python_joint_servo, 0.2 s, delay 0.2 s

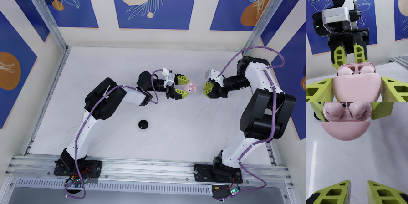R joints -13 102 81 -75 -49 -98, 328 -252 157, 10 75 -65, 99 -12 1, 20. L joints -40 138 83 78 59 -12, 327 -168 183, -19 -96 19, -98 17 -11, 50. Camera -132 -38 836, 50 3 -86, 4 -100 -1
right.servo_j([-0.221, 1.779, 1.417, -1.308, -0.848, -1.719])
right.gripper.move(0.020)
left.servo_j([-0.706, 2.416, 1.446, 1.369, 1.024, -0.212])
left.gripper.move(0.050)

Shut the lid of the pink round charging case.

right.servo_j([-0.155, 1.779, 1.299, -1.103, -0.889, -1.613])
left.servo_j([-0.697, 2.482, 1.478, 1.314, 1.020, -0.196])
left.gripper.move(0.045)
